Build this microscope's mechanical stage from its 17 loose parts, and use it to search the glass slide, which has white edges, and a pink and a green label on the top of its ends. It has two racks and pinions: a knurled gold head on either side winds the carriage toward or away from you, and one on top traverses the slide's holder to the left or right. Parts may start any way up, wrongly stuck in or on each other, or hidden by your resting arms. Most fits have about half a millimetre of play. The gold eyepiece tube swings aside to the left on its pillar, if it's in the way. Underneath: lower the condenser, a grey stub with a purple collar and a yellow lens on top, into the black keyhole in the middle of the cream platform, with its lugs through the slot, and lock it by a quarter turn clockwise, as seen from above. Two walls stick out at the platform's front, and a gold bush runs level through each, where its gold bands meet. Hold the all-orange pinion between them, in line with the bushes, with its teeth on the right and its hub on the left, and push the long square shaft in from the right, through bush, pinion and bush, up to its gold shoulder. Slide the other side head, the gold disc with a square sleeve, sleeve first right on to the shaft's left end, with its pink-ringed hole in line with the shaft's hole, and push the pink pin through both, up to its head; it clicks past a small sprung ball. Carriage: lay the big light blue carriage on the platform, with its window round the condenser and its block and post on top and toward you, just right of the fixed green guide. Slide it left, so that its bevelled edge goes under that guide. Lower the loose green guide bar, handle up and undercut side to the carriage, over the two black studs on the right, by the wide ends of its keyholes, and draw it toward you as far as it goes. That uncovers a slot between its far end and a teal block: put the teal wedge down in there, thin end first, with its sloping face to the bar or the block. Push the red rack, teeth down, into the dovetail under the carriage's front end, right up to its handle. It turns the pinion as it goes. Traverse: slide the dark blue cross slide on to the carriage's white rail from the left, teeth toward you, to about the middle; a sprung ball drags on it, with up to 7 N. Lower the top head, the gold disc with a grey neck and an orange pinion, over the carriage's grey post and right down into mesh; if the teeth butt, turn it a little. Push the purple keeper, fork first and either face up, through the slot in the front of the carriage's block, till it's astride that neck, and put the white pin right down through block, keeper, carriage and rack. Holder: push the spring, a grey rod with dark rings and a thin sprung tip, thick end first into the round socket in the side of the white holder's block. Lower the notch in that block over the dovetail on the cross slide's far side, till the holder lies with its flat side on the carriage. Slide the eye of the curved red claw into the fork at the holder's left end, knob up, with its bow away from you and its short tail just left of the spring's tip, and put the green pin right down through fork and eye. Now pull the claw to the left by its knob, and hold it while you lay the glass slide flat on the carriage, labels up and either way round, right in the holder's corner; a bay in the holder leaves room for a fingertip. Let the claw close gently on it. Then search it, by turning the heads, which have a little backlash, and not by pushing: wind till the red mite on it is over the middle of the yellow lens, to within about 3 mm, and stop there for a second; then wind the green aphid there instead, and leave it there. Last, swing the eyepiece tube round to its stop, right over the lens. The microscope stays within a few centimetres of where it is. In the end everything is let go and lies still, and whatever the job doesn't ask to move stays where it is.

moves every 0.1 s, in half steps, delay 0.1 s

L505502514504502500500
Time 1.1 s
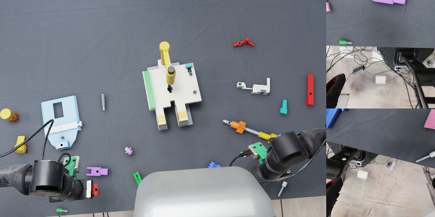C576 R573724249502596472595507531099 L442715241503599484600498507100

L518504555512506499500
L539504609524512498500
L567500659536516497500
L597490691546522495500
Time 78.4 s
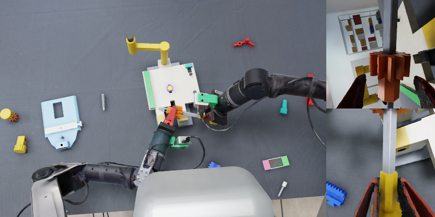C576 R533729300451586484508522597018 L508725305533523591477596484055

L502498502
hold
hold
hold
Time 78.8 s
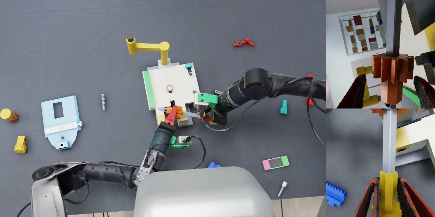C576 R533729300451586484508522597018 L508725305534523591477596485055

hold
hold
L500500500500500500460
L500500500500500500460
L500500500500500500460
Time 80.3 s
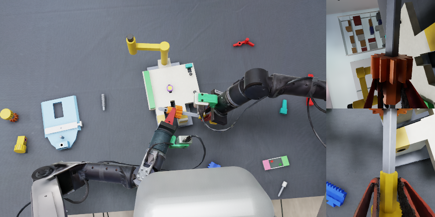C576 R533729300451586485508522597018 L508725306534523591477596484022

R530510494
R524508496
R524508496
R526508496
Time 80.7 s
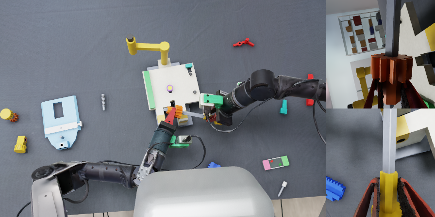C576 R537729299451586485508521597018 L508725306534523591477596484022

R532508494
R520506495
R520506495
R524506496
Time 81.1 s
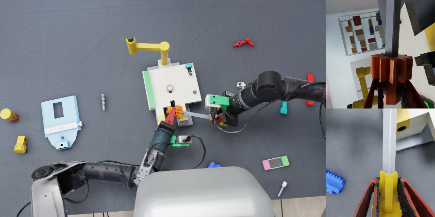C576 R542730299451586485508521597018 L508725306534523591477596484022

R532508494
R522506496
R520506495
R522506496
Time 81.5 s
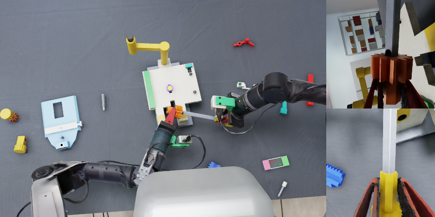C576 R546731298451586485508522597018 L508725306534523591477596484022

R524506496
R520506495
R518506495
R518504495
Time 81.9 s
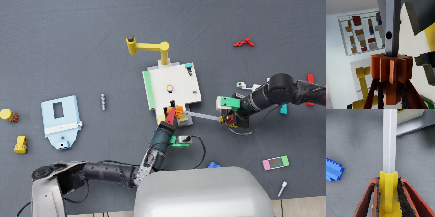C576 R550732298451586485508521597018 L508725306534524591477596484022

R516504495
R516504495
R514504495
R512504497
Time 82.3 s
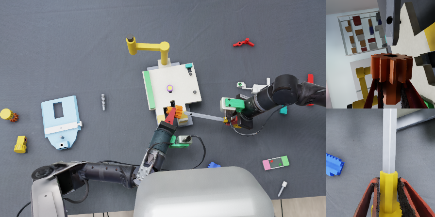C576 R554733297451586485508521597018 L508725306534524591477596484022

R508504497
R506504496
R508502499
R508502499
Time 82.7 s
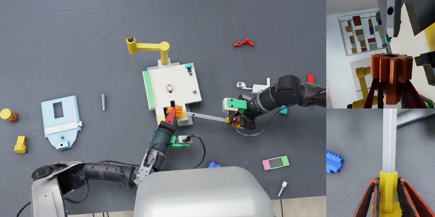C576 R555733297451586485508522597018 L508725306534524591477596484022

R508502499
R508504499
R508504499
R506504498
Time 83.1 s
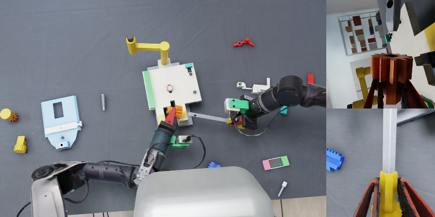C576 R557734297451586485508521597018 L508725306534524591477596484022

R506502498
R506502498
R506504498
R506504498
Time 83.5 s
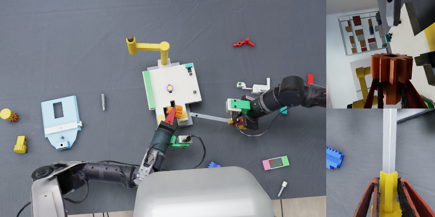C576 R558734297451586485508521597018 L508725306534524591477596484022

R506502498
R506502500
R508502501
R508504501
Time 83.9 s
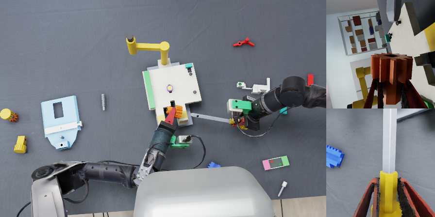C576 R559734296451586485508522597018 L508725306534524591477596484022

R506504500
hold
hold
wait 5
L511496485500494494490
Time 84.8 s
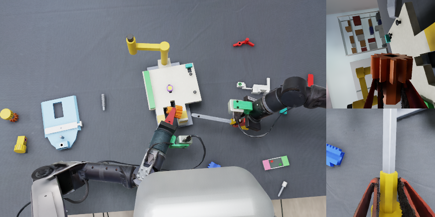C576 R559734296451586485508522597018 L508725306534524591477596484022

L528482450500480476490
L544472415497470460490
L546480415493476461490
L534494450492490477490
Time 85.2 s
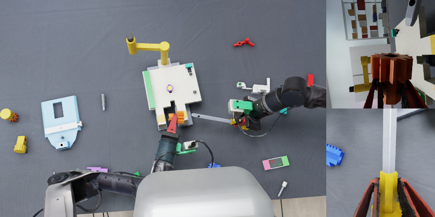C576 R559734296451586485508522597018 L511721297523518596495598483022

L515498483497498492490
hold
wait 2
L492532501498494500490
L480606499494482500490
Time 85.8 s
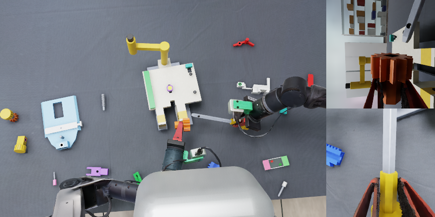C576 R559734296451586485508522597018 L514721294520518596503598481022

L469672482490476501490
L472660468488482505490
L486588473491494507490
L497526488
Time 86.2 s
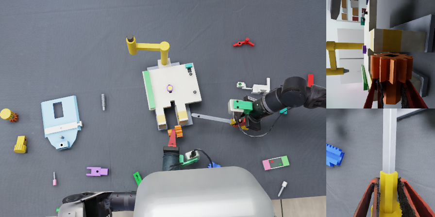C576 R559734296451586485508522597018 L508747290508524597504597475022

hold
hold
hold
L502500506
L499500516
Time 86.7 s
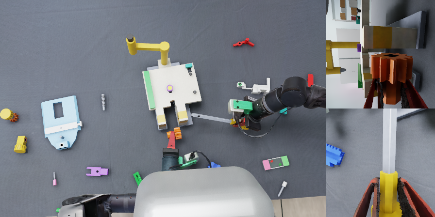C576 R559734296451586485508522597018 L509746290508524597504597476022

L499502520
L499498516
L499500508
hold
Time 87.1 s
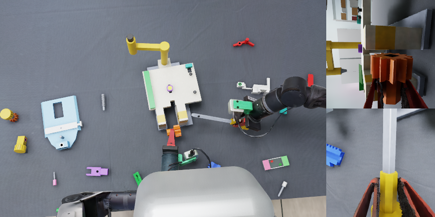C576 R559734296451586485508522597018 L508746293508523597504597477022

hold
hold
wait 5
L500500504
L499500508
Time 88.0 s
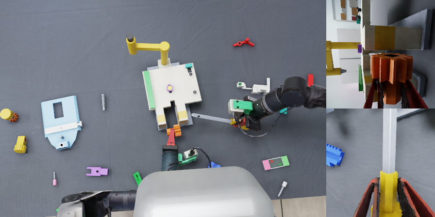C576 R559734296451586485508522597018 L508746293508523597504597476022

L497500510
L497500510
L497500508
L497500508
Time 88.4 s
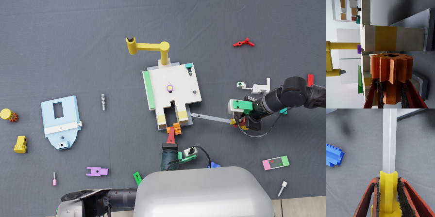C576 R559734296451586485508522597018 L508746295509523597504597476022

L498500506
L500500504
L502500504
L502500504
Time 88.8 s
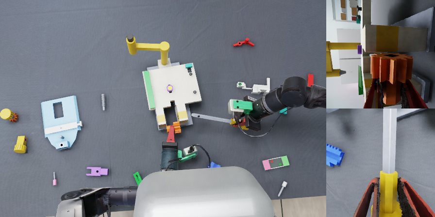C576 R559734296451586485508522597018 L508747296508523597504597476022

L504500504
L502498504
L500500504
L500498504
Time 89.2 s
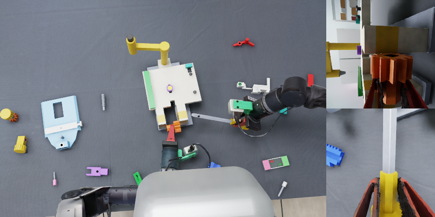C576 R559734296451586485508522597018 L508747296508523597504597476022

L500500506
L498500506
L500500506
L498500506
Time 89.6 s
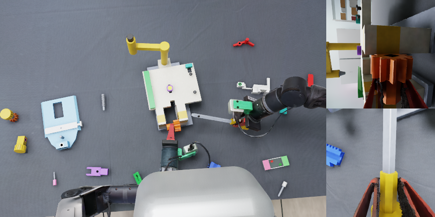C576 R559734296451586485508522597018 L508747297508523597504597476022

L500500504
hold
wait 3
L500498506500500500508
L497498510
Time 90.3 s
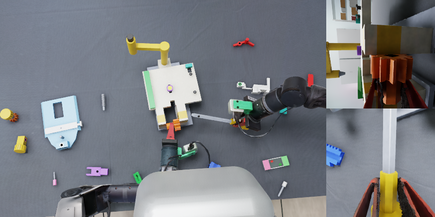C576 R559734296451586485508522597018 L508747298508523597504597476022

L497498512
L499498512
L499500510
L499498510
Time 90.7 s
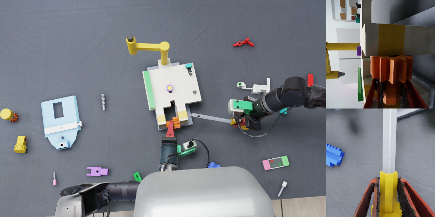C576 R559734296451586485508522597018 L508747300508523597504597476022

L499498508
L499498508
L499498508
L500498506
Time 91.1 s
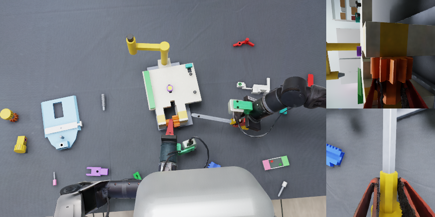C576 R559734296451586485508522597018 L507747301508523597504597476022

L500498504
L500500504
L500500506
L500500506
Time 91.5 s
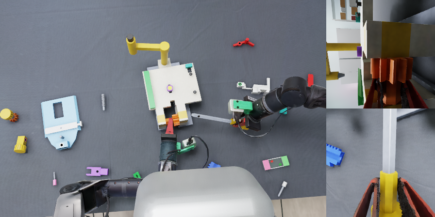C576 R559734296451586485508522597018 L507747302508523597504597476022

L500498506
L500498506
L500498506
L500500506
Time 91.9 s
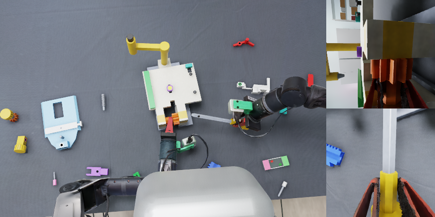C576 R559734296451586485508522597018 L507747303508523597504597476022

L500500506
L500500504
hold
hold
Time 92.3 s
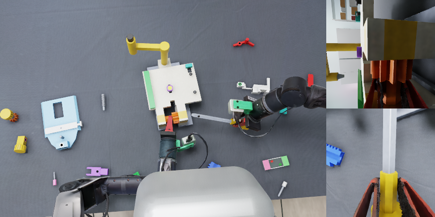C576 R559734296451586485508522597018 L507747304508523597504597476022

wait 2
R503504512500496496490
R509518541505482486490
R515528569506466476490
R506522585506460474490
R497512576504462478490
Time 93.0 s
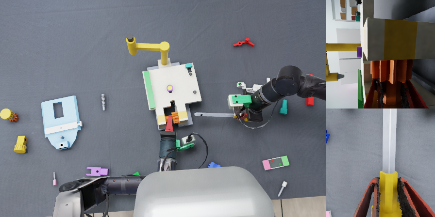C576 R564739305464591481495519598018 L507747304508523597504597476022

R491502549501472486490
R490498521498488494490
R494496506
hold
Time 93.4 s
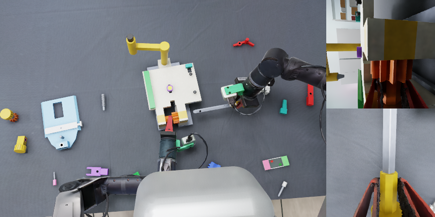C576 R563740314475594477482519596018 L507747304508523597504597476022

hold
R502496500
hold
hold
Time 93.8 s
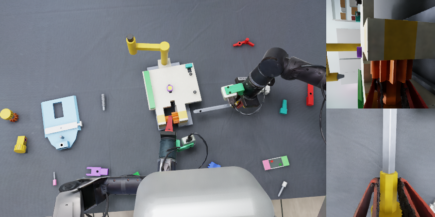C576 R563740314475594476482519596018 L507747304508523597504597476022

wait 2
R490510495
R471530486
R461538481
R471528482
R485510491
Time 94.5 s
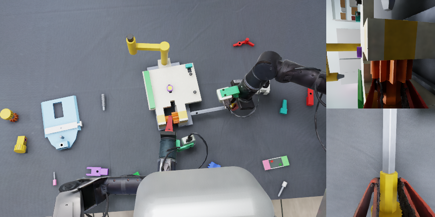C576 R560744312476594476482520596018 L507747304508523597504597476022

R492502497
R496500500
hold
R496500500
R496502498
hold
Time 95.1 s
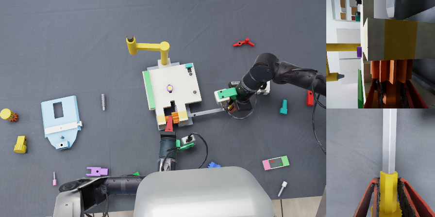C576 R559745312476594476482520596018 L507747304508523597504597476022

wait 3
R498500500
R496498502502502500490
R494500502
R494500500
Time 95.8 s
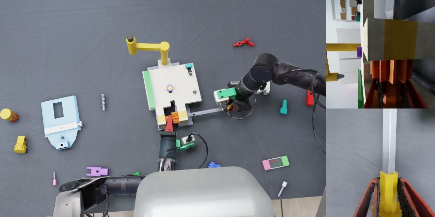C576 R558745312475594477483519597018 L507747304508523597504597476022

R494500500
R492500499
R490500497
R490500497
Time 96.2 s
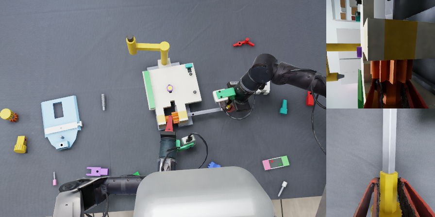C576 R557745312475594477483519597018 L507747304508523597504597476022

R492500499
R492500499
R492500499
R492500499
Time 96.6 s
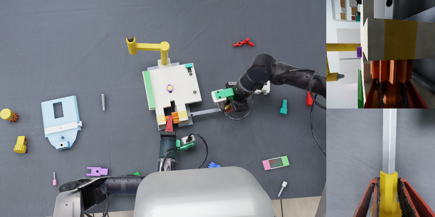C576 R556745311475594477483519597018 L507747304508523597504597476022

R492500499
R492500499
R492500499
R492500499
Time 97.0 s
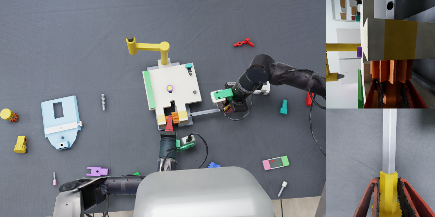C576 R556745311475594477483519597018 L507747304508523597504597476022

R492500499
R494500500
R494500502
R496500502
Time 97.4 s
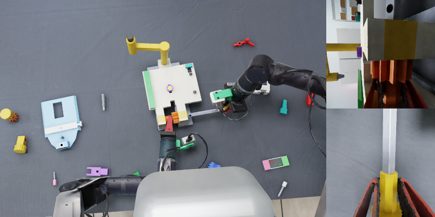C576 R555745311475594477483519597018 L507747304508523597504597476022

hold
hold
hold
R496500500500500500509
R488500497
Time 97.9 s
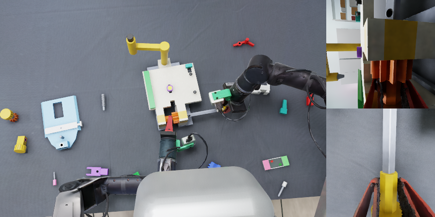C576 R554745311475594477482519597018 L507747304508523597504597476022

R484500497
R486500499
R486498497
R488498497
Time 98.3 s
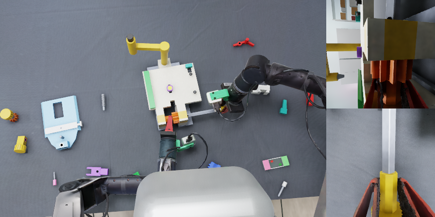C576 R552745311475594477483519597018 L507747304508523597504597476022

R486500497
R486500497
R488500497
R490500497
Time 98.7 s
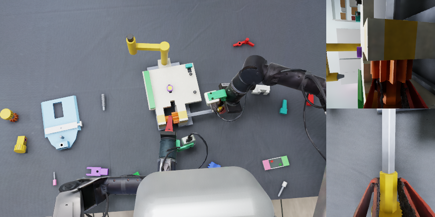C576 R550745311475594477483519597018 L507747304508523597504597476022

R490500497
R492500497
R492498497
R492498497
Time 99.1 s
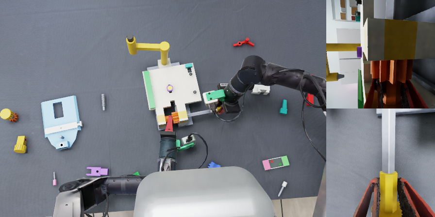C576 R549745310475594477483519597018 L507747304508523597504597476022

R492500497
R492500497
R492500497
R490500497
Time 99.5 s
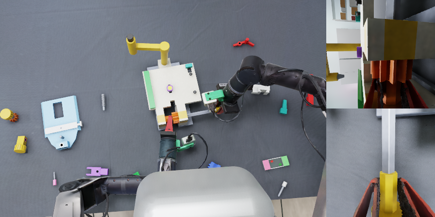C576 R548745310475594477483519597018 L507747304508523597504597476022

R490500495
R488500495
R486498497
R486498497
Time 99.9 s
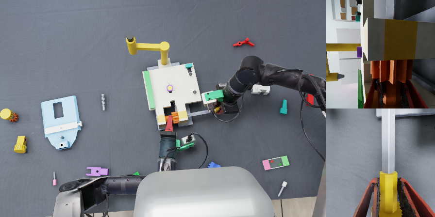C576 R548745310476594477483519597018 L507747304508523597504597476022

R486498497
R488500497
R488500497
R488498497
R488498497
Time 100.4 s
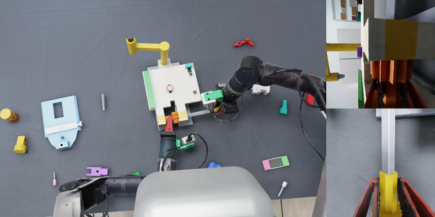C576 R548745310476595478483519597018 L507747304508523597504597477022

R490498497
R490498497
R490498497
R492498497
R492498497
R492498497
R494500498
R494498498
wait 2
R508502501
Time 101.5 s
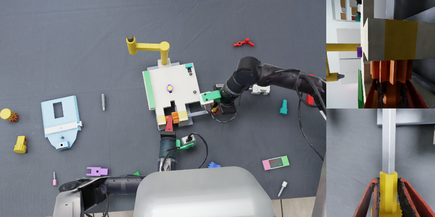C576 R543744309473593477481518596018 L507747304508523597504597476022

R528506506500502494500
R528504508500502494500
R516504505
R504502500500500498500
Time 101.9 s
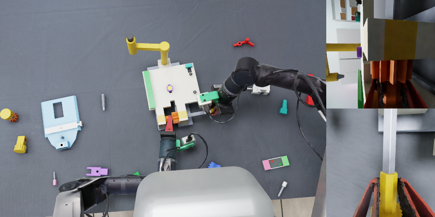C576 R544744309473594477481518596018 L507747304508523597504597476022

R492502499
R488502499
R484500497500500502500
R484500497
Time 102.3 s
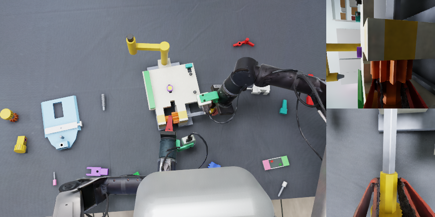C576 R543744309474594477481519596018 L507747304508523597504597476022

R488502499
R488502499
R490502499
R488502499
